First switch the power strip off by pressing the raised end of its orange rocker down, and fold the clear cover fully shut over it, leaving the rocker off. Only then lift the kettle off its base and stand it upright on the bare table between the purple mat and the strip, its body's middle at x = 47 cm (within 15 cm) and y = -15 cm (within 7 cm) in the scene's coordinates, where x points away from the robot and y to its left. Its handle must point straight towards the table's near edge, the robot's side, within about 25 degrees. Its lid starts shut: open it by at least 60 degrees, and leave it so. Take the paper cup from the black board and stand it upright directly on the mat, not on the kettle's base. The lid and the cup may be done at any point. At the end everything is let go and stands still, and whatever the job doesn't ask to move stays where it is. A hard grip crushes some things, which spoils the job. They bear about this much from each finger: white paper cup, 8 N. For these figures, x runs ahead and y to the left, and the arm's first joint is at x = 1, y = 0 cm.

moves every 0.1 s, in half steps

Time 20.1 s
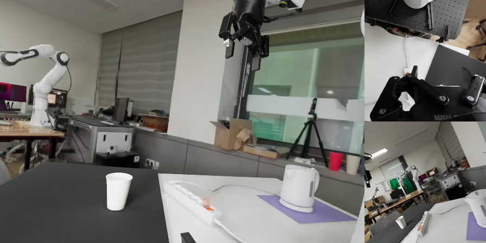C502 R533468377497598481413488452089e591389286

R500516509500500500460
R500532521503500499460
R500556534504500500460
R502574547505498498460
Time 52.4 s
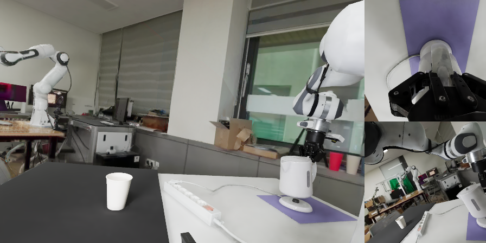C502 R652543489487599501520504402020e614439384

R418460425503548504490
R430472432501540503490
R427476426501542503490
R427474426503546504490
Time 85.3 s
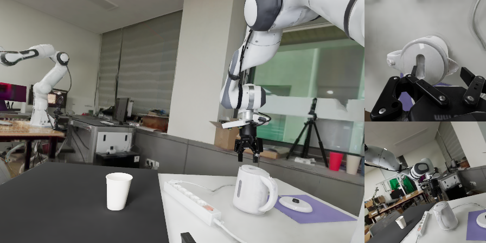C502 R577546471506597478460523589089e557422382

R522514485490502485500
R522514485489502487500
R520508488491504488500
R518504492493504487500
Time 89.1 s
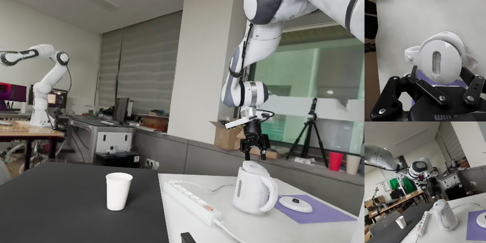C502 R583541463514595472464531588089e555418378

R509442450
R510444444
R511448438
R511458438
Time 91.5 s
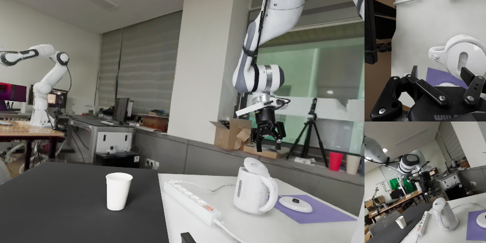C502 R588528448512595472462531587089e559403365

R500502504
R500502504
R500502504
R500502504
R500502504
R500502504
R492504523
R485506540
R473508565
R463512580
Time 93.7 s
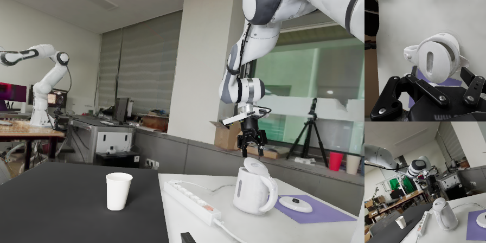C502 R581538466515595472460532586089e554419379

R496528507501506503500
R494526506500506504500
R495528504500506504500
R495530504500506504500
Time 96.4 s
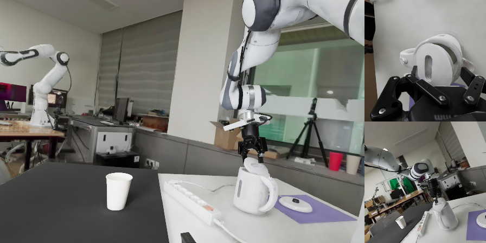C502 R582545464512595470463532587089e555422381

R518480459
R516468463504494500500
R512458466504492500500
R514450462504492500500
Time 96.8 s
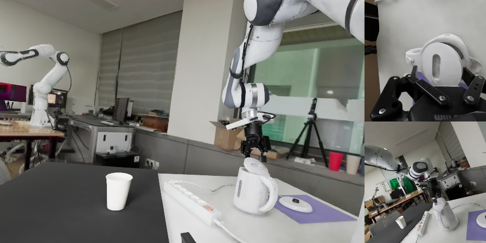C502 R583542461512595470464532588089e555419379

R515444460503492499500
R519444453503492499500
R520444447503492499500
R523450437502492501500
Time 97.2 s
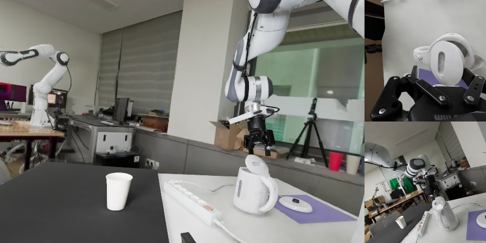C502 R585536458513595471464532588089e556413374

R523454433502492501500
R522466439502494501500
R518476446502494501500
R514484453502492501500
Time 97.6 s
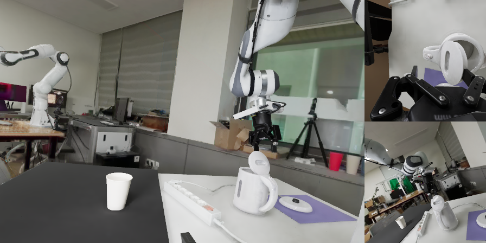C502 R588531452512595470464532588089e558408370

R513488459503492499500
R508490468503492499500
R507492474503492499500
R504494480503492499500
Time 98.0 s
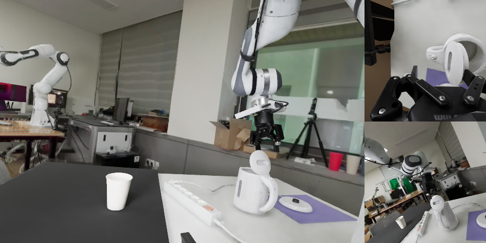C502 R588530450512595470464532588089e558406368

R505494482503492499500
R504494484503492499500
R506494485503492499500
R505494487502494501500
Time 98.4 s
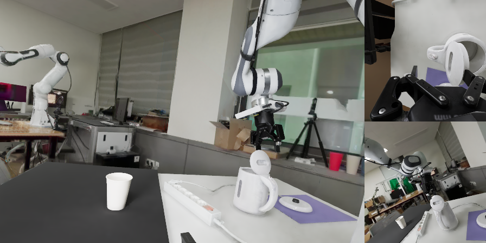C502 R589530449513595471462532587089e558405367

R502494488
R502496492
hold
hold
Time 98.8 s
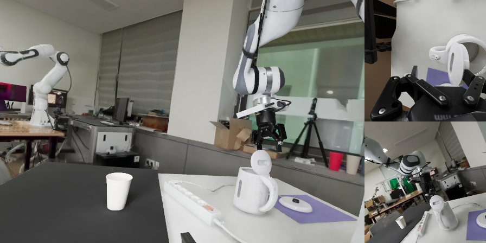C502 R589529447513595472461531587089e559403365

R500502504
R500502504
R500502504
R502502505
R502502505
R502502505
R502502505
R502502505
R500482509
R497464514
R490438518
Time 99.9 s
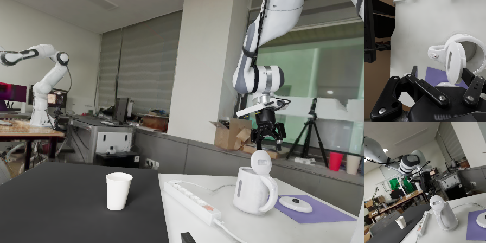C502 R589527449513595473460530587089e559403365

R481418515499502502500
R450432500499508511500
R424452486498514520500
R413476475498516524500
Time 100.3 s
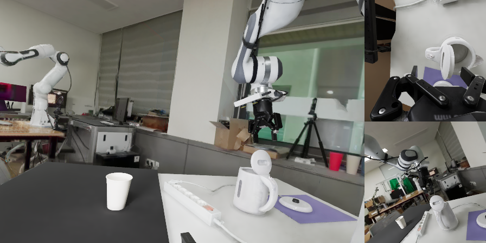C502 R583519451509596474460528588089e560401363

R402492471498520529500
R396502466499520531500
R391504461500522534500
R414500465499518527500
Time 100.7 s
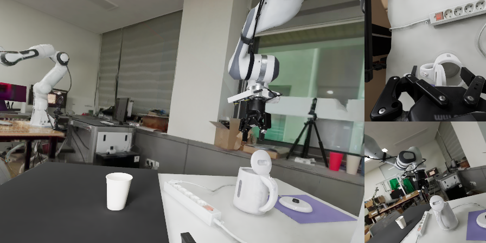C502 R570520449494596473463523590089e560399361

R414498466501520528500
R408498468502520530500
R396500468502522533500
R420500472502518526500
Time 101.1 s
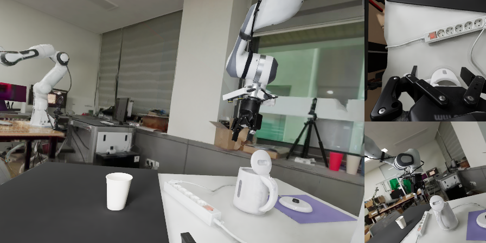C502 R557521446480594474467518593089e561398359

R420500472501520528500
R415500472502520530500
R404500471502522533500
R425498475503516527500
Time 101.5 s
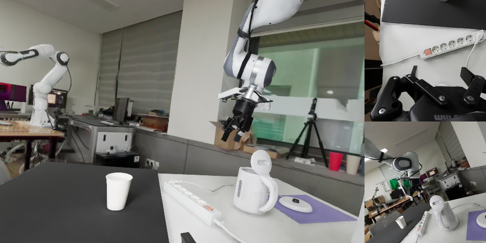C502 R545522443466591477473514595089e561397357

R423498474503516527500
R419498474504518530500
R408500472504520534500
R428498474503516527500
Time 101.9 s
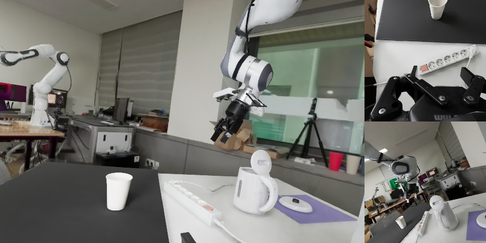C502 R532524440453586481478509597089e561396356

R430504473502514526500
R425508475503516527500
R414512474503516529500
R433512477503514524500
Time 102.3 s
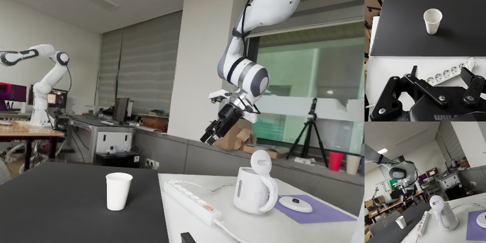C502 R520526437441580485483506598089e560396356

R433520477502514522500
R433528481502514522500
R424536481501516523500
R440536485501512519500
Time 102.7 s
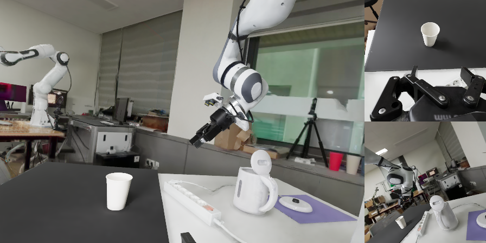C502 R509529434432573490488503599089e558397357

R441544486500512516500
R440550488500512516500
R433556489502514517500
R447550489501510514500
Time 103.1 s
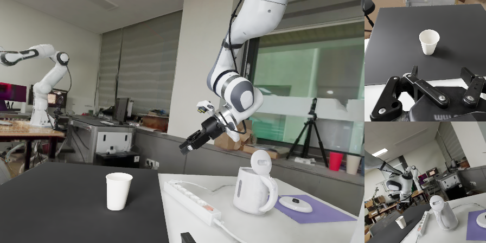C502 R499535432426567493492502600089e554400360

R448556490500510512500
R447560494500510513500
R437566498501512514500
R449558502500510512500
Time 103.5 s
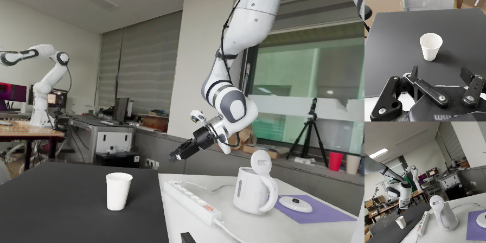C502 R490543429422562496496501600089e550405364

R446562502500510512500
R443564503500510512500
R439566503500512513500
R448558503500510512500
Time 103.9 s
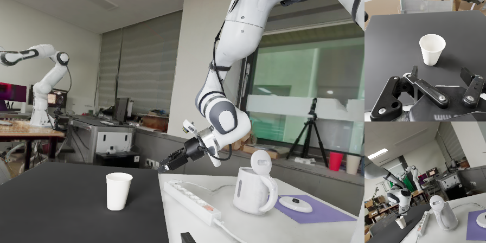C502 R482551427418558499499500600089e546411368

R454554505500508512500
R460546506501508510500
R462538507499508511500
R467532507499508511500
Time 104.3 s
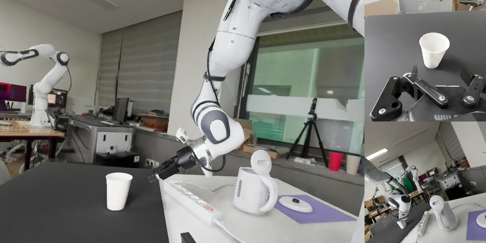C502 R476558426417555501501500600089e543417371

R471526507500508509500
R477520508500506509500
R483516507498506508500
R483514507498506508500
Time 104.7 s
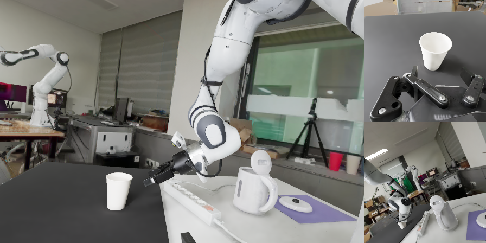C502 R473561426416554501502500600089e542420373

R483514507498506508500
R482516504500506509500
R484514505501506507500
R488512505499506506500
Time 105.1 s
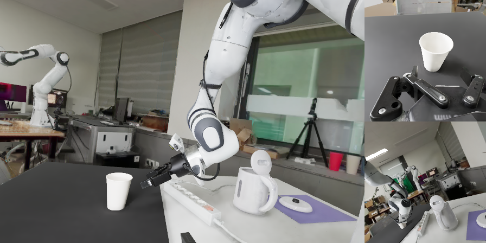C502 R471563425415552502502499600089e541422374

R492506507499506506500
R493504508499506506500
R496502507499506506500
R497502505497504505500
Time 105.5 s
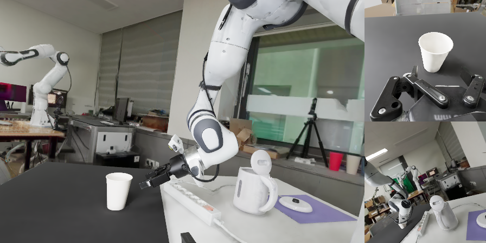C502 R471563426414552503503500600089e541423375

R498502504
R498502504e496504500
hold
hold
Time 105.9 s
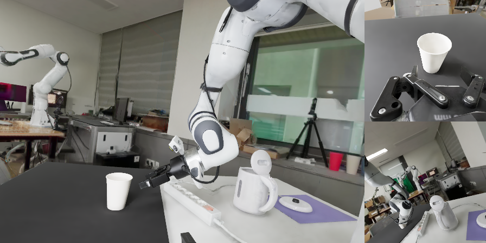C502 R470563426413550504505501600089e542424375

hold
hold
hold
hold
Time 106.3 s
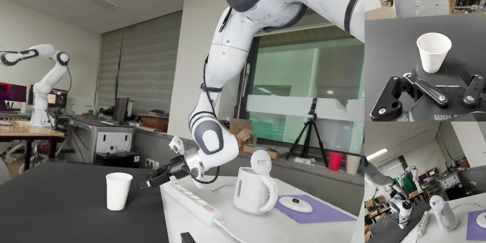C502 R471563427413550504504500600089e541424375

R484508496
R471516495
R459526496
R452534496
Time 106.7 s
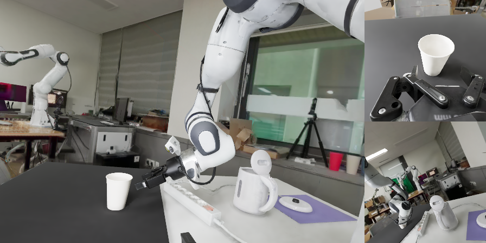C502 R467565426413549503504500600089e539426375

R452538501
R455536503
R458536506
R461532508
